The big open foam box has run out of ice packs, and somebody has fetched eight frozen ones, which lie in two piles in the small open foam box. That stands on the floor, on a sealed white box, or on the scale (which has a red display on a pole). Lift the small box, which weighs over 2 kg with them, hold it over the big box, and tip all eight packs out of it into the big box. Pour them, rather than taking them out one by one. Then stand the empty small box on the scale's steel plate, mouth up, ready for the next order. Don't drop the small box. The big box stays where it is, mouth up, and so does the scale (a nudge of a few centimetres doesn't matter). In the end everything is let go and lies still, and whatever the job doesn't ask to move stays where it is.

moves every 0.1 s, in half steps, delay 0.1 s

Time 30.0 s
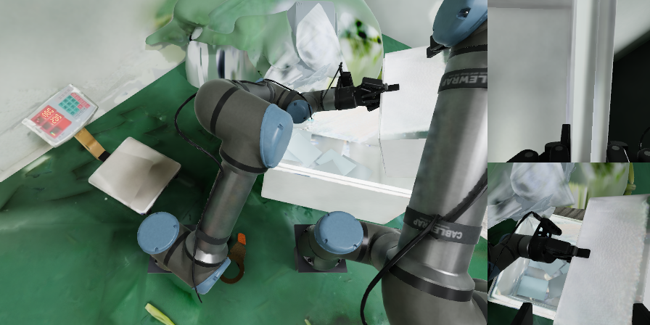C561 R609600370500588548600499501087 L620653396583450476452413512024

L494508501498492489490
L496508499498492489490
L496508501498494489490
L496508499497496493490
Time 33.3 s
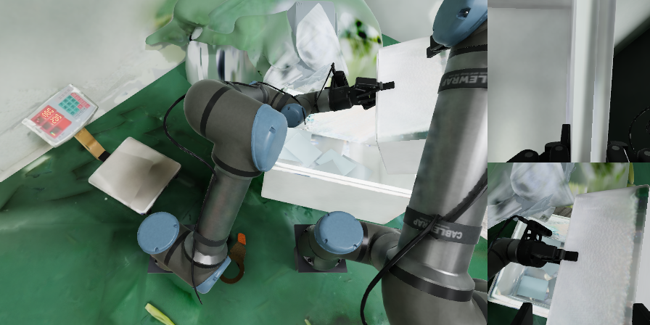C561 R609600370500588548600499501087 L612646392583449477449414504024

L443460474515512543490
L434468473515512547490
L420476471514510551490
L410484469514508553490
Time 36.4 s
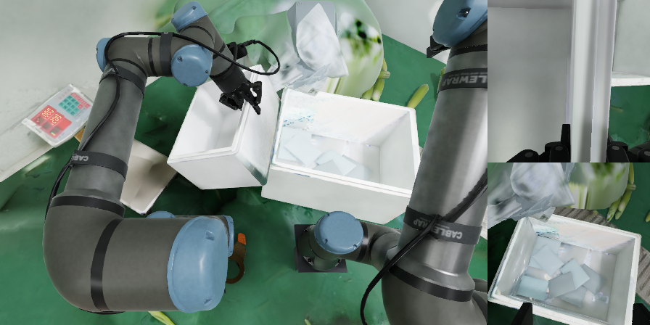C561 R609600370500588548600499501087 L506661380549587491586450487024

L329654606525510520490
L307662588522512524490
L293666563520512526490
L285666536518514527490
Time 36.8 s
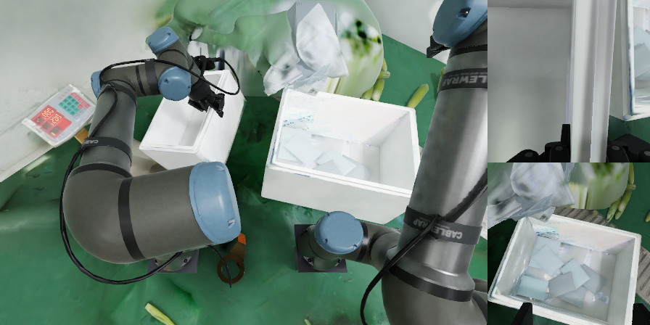C561 R609600370500588548600499501087 L474690399537593502590465475024

L291660504514514527490
L299652475510514528490
L313640451504512527490
L333624432502514527490
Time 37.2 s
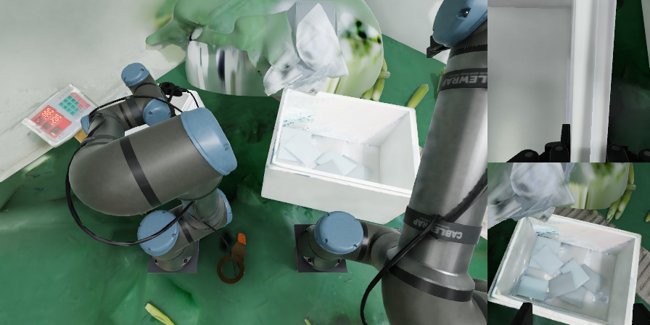C561 R609600370500588548600499501087 L435719399521598508592484464024

L355608419498512524490
L380590415496512522490
L406572418493508517490
L431556428494508513490
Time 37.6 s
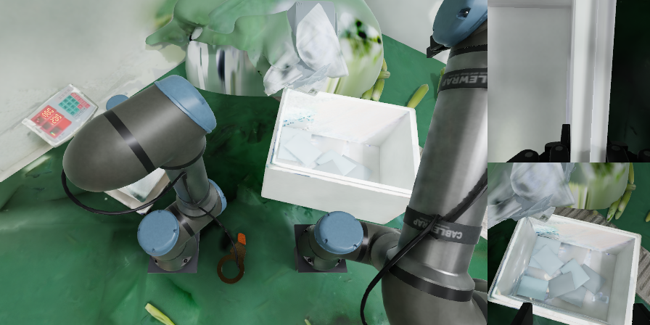C561 R609600370500588548600499501087 L407739383505600506590498457024

L453540444494506509490
L473524465497504506490
L488510484
L499504494
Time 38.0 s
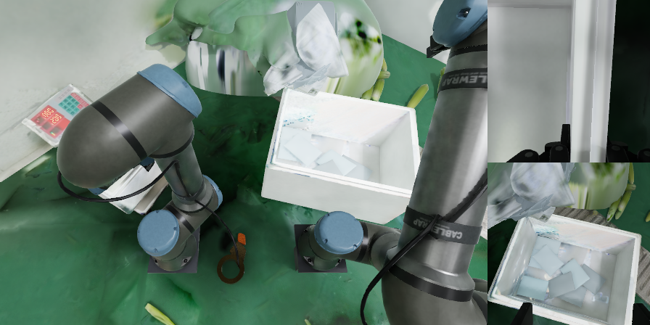C561 R609600370500588548600499501087 L401744376500600503589501454024

hold
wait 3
L500504500
L500506500
L500508500
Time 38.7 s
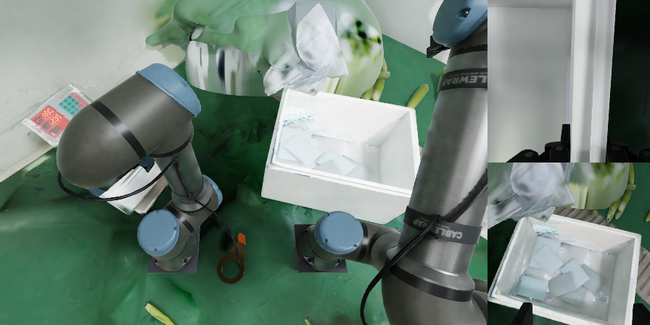C561 R609600370500588548600499501087 L401745376500600503589501454024

L500506498
L500506500
L500506500
L500506500
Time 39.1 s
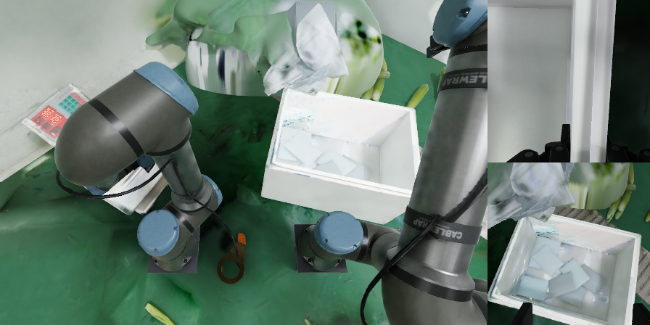C561 R609600370500588548600499501087 L401746375500600503589501454024

L500506500
L500506500
L500506500
L502506498
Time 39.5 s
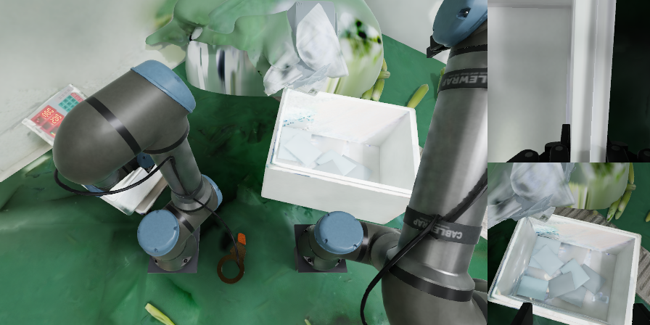C561 R609600370500588548600499501087 L401747376500600503589501454024

L502506498
L502506500
L500504500
L500502500500500500536
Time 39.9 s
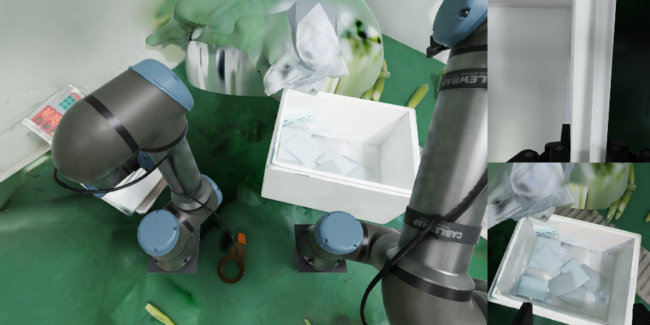C561 R609600370500588548600499501087 L401748375500600503589501454024

L500500500500500500536
L500500500500500500536
L500500500500500500528
L500500500500500500516
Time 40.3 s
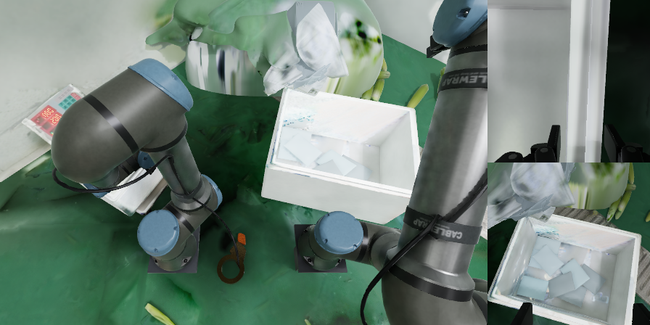C561 R609600370500588548600499501087 L401748375500600503589501454049

L500500500500500500505
hold
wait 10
L498490502
L495460505
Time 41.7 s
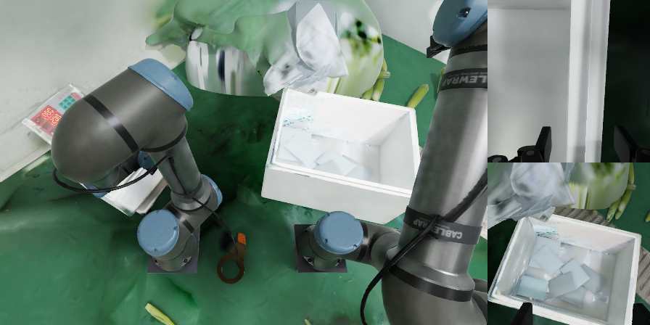C561 R609600370500588548600499501087 L401748375500600503589501454060

L490420509
L489386508
L495376503
L503386496
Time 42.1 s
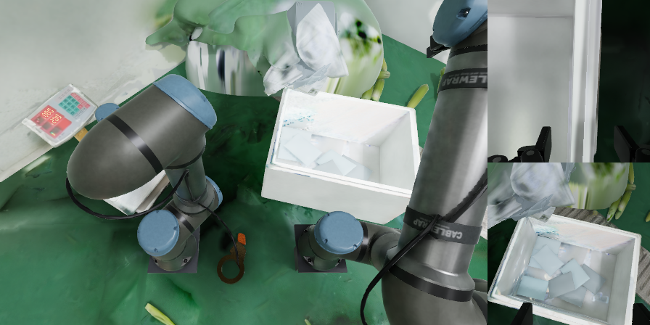C561 R609600370500588548600499501087 L400734376501600503589501454060

L507418497
L502460498
L500488502
L498496502
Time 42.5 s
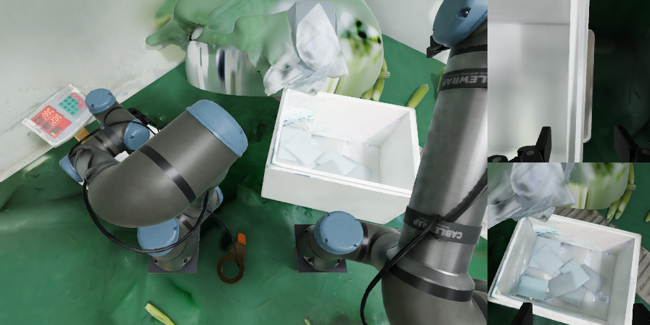C561 R609600370500588548600499501087 L401721375501600503589501454060

L498496502
L498496502
L498498502
L498498502
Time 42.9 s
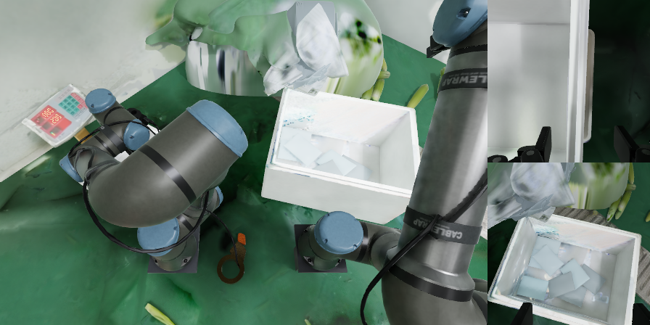C561 R609600370500588548600499501087 L401721375501600503589501454060

hold
hold
hold
hold
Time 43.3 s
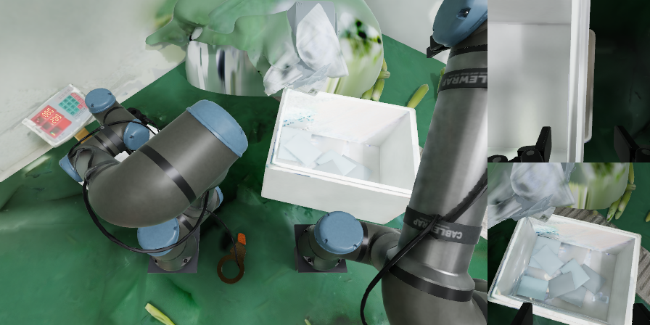C561 R609600370500588548600499501087 L401721375500600503589501454060

hold
hold
hold
hold
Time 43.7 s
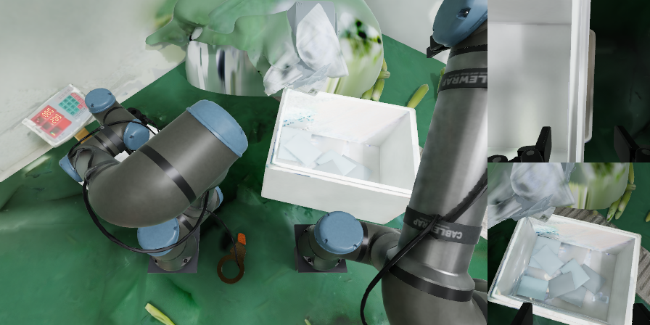C561 R609600370500588548600499501087 L401721375500600503589501454060

done
